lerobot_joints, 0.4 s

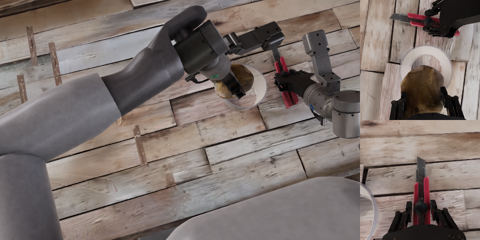R joints -20 35 0 -120 53 49 -27, 413 -299 35, 69 1 -72, 0 -100 -1, 32. L joints -79 7 89 -81 -71 63 -10, 406 -141 111, 8 -41 -91, -98 -20 0, 57. Camera 130 64 814, 29 -8 -95, -27 -96 0
{"right_j1.pos": -19.7, "right_j2.pos": 34.7, "right_j3.pos": -0.4, "right_j4.pos": -119.9, "right_j5.pos": 52.8, "right_j6.pos": 49.4, "right_j7.pos": -27.3, "right_grip.pos": 44, "left_j1.pos": -79.5, "left_j2.pos": 7.3, "left_j3.pos": 89.1, "left_j4.pos": -81.4, "left_j5.pos": -71.2, "left_j6.pos": 63.2, "left_j7.pos": -9.9, "left_grip.pos": 79}

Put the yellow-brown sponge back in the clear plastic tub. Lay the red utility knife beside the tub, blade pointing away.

{"right_j1.pos": -19.8, "right_j2.pos": 35.8, "right_j3.pos": -2.6, "right_j4.pos": -117.7, "right_j5.pos": 52.2, "right_j6.pos": 46.5, "right_j7.pos": -26.9, "right_grip.pos": 21, "left_j1.pos": -80.9, "left_j2.pos": 4.7, "left_j3.pos": 90.8, "left_j4.pos": -78.8, "left_j5.pos": -75.0, "left_j6.pos": 61.7, "left_j7.pos": -7.6, "left_grip.pos": 70}
